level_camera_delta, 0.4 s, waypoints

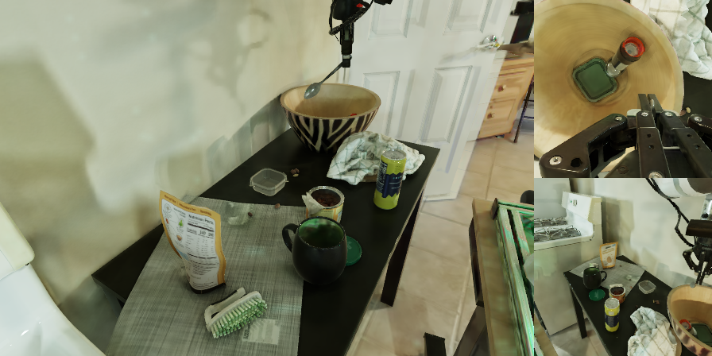R 205 250 942, 8 100 6, -19 7 -98, 4. Camera 537, -2 55 84, 100 4 0

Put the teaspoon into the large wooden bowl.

R544504574507517502496
